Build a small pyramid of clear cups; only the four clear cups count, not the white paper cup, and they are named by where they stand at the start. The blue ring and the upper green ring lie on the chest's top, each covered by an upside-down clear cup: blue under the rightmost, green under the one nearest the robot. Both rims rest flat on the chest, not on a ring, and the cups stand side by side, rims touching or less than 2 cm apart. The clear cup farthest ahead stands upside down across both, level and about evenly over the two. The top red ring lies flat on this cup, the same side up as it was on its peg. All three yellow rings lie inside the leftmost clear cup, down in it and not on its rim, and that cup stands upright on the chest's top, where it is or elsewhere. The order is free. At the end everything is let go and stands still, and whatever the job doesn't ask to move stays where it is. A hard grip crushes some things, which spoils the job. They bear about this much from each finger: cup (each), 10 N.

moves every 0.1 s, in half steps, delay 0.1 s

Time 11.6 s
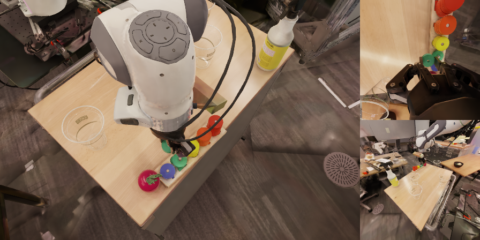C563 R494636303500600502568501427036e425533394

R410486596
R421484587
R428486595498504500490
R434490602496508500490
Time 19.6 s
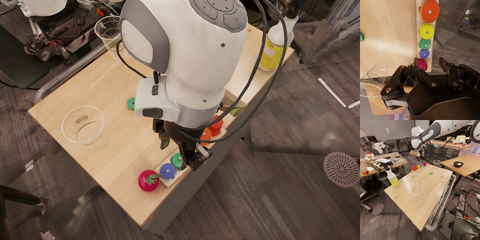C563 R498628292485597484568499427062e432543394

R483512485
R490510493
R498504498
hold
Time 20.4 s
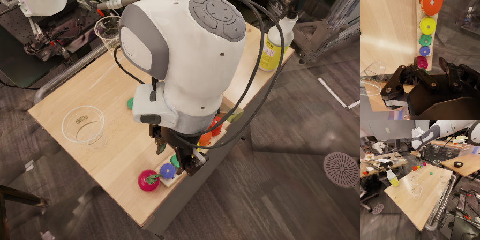C563 R496630289482597483569500428062e432546393

hold
R496512500
R496524500
R496536498
R496544496
R498546494
R502544492
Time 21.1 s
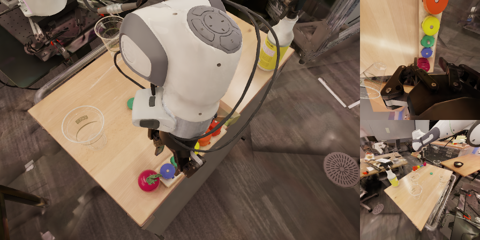C563 R494634290481597485569502427062e432547392

R504532492
R505528490
R505526490
R505524490
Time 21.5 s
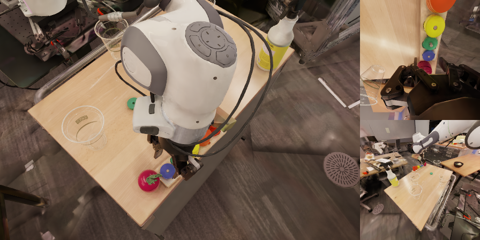C563 R494639290481597485569503427062e432549392

R507522490
R507522492
R507522492
R507524490
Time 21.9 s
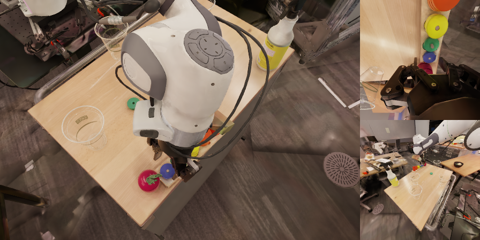C563 R493642289481597485569503428062e432551392

R507520490
R507514490
R509508491
R509504491
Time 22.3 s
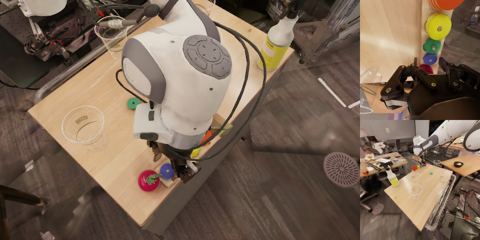C563 R493644289480597485569503428062e433552391

R509504491
R508504494
R504506496
R502504500
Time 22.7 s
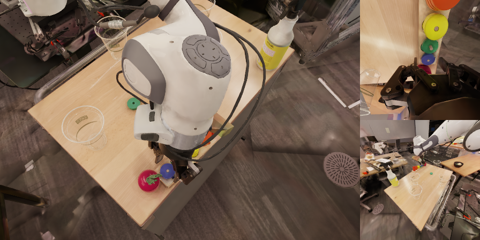C563 R494644288482597483569501428062e433552391

hold
hold
hold
hold
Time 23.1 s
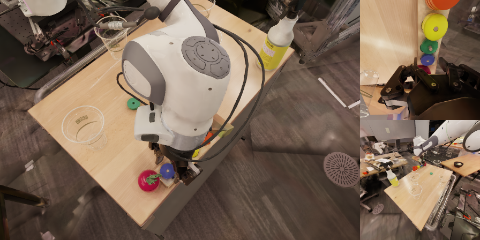C563 R494644288482597483569500428062e433552391

R498500502502500500463
R498500502502500500463
R498500502502500500467
R500500502502500500476
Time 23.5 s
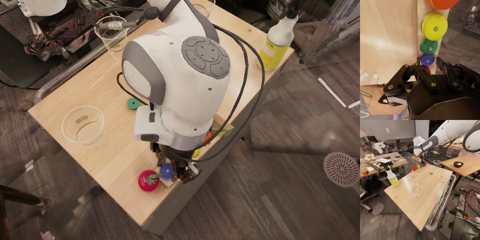C563 R494644288482597483569500428045e433552391

R500500502502500500485
R500500502502500500489
R500500502502500500489
R500500502502500500489
hold
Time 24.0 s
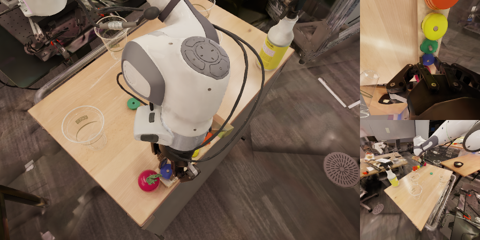C563 R494644288482597483569500428036e433552391

hold
hold
hold
R500484502
R500470502
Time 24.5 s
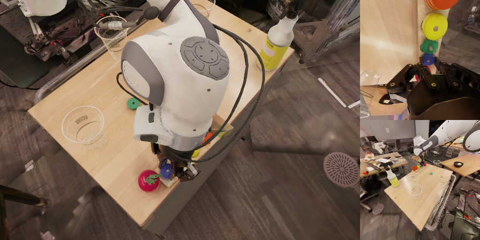C563 R494644288483597484569500427036e432552391

R499454518500502500490
R496442536500506500490
R480446563500510500490
R461456589500512502490
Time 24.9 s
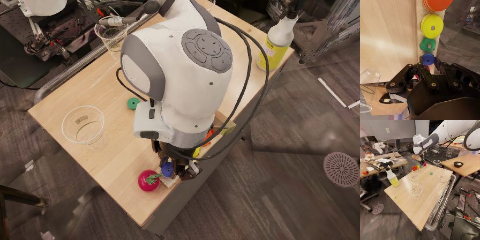C563 R495640289483597484568500427036e432549392

R444468604500514502490
R445476584498510502490
R431490584498508502490
R425498581496508502490
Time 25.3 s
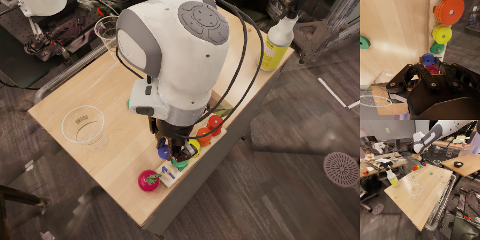C563 R492637299482597487565501424036e432537397

R423504579496508502490
R434502566494506502490
R449508553494502500490
R460514539492502500490
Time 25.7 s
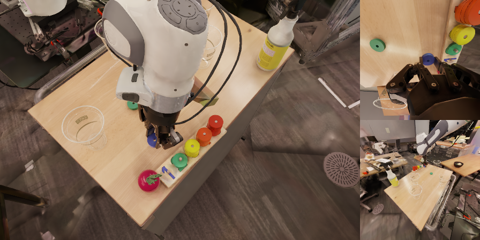C563 R485639307481598489562503422036e429528402

R466518530492500500490
R469518524492500502490
R473514518492500502490
R479508513490500503490
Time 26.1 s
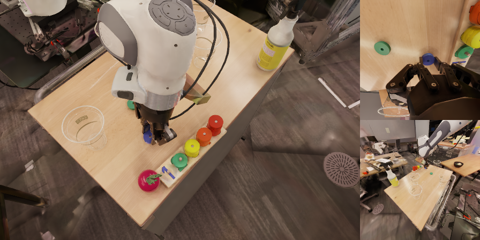C563 R482644311482598489562503422036e429526403

R483506509490500503490
R484508507490500503490
R486510505492500500490
R486508503492500500490
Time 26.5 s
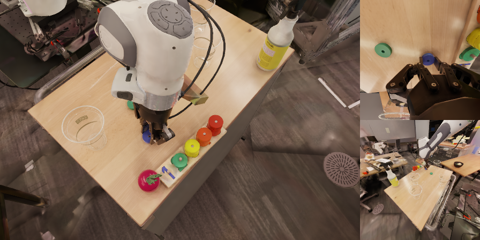C563 R481646312482598489562503421036e429526403

R488504501492500500490
R488502501492500500490
R490500499490500501490
R490500499492500502490
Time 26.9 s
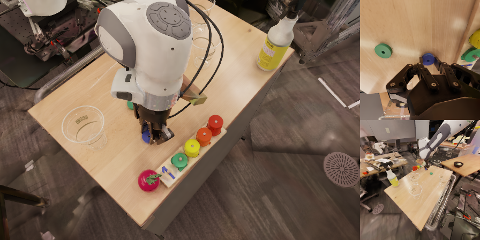C563 R481647312482598489562503421036e429526403

R490498501492500502490
R490498501492500502490
R492496504
R492496506
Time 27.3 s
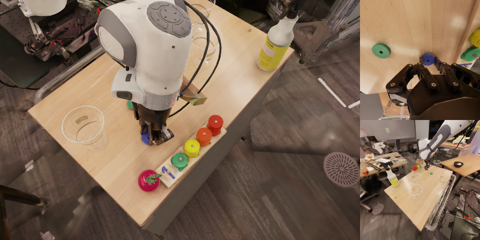C563 R481647311481597486562501421036e429526404

R492496506
R494496504
R496496502
R500496500
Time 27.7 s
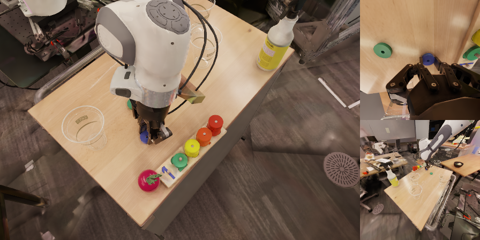C563 R480647312481597485562500421036e429525404

R504496500
R504496498
R504498498
hold
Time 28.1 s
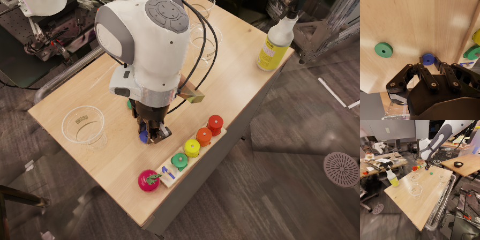C563 R479647312481597485562500421036e429524405

hold
hold
R502500500500500500526
R502500500500500500526
R502500500500500500525
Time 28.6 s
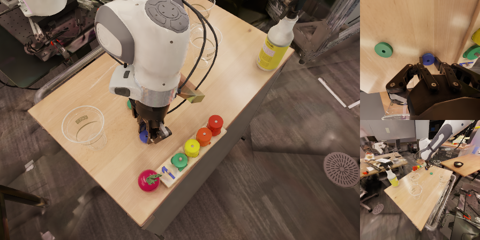C563 R480647312481597485562500421041e429524405

R502500498502500500517
R502500498500500500508
hold
hold
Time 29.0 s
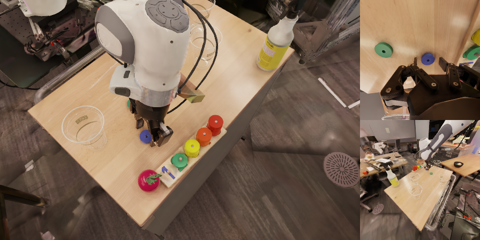C563 R480646312481597485562500421062e429524405

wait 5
R498476502
R496450506
R478420533504500498500
R458398565506500496500
R434390598508500496500
R418388625508500496500
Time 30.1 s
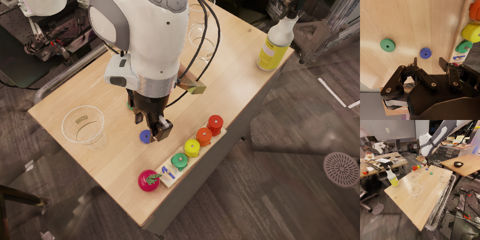C563 R479637313483597484561498421062e425518408

R429422609508500498500
R425424615508500496500
R419424619508502496500
R412414628508502494500
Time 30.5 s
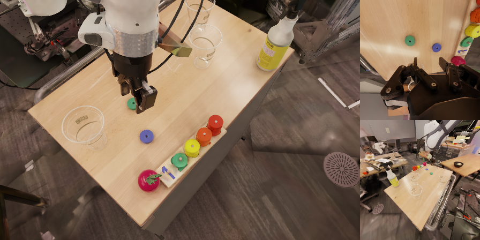C563 R472623326486598487561498421062e414504417

R428434603506502496500
R426426607506502494500
R423422613506502494500
R415412623507502492500
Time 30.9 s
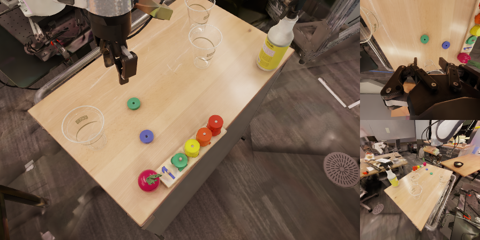C563 R463612338488599489561499421062e400495428

R411398616513504481500
R408388604516506473500
R419400557524506460500
R435418520529506452500
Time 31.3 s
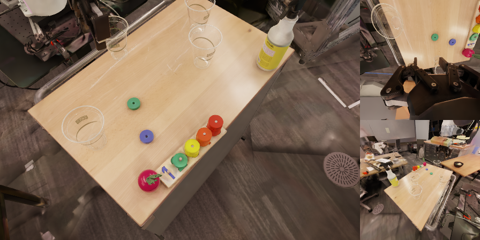C563 R453597350494600493559498419062e383489439

R456444477531504448500
R473464448531504450500
R491482452524502462500
R500482438524502464500
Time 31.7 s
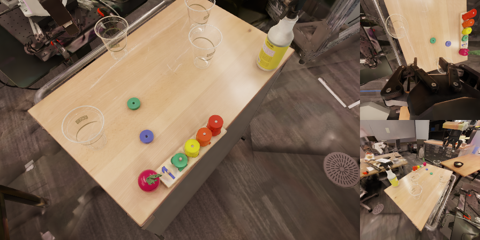C563 R444587347519598506555495417062e372489442

R507482425526502464500
R510486431522502471500
R505494416522502467500
R504500408524502462500
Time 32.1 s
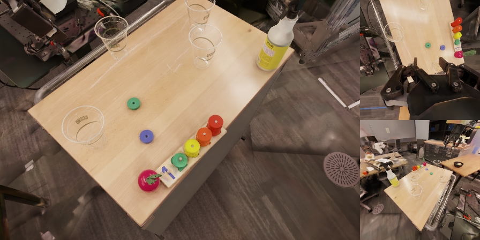C563 R443584340536592516552495415062e376490436

R498516400525504456524
R489532390525506456524
R492534410518504469521
R493550418516502471513
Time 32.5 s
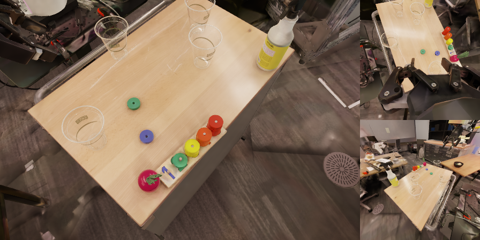C563 R442584329555579526548496412078e387493425

R495560424516502469500
R496558430516502471500
R488570431514502471500
R486580433514504471500
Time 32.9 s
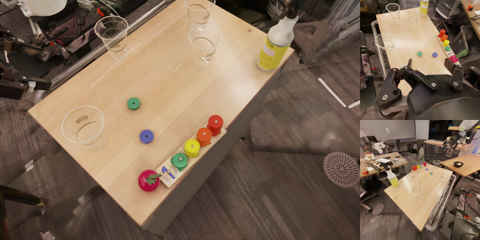C563 R440592322566568532546497411086e395500412

R486586435516504469500
R489568445511502475500
R489572445511502475500
R489572445510504473500
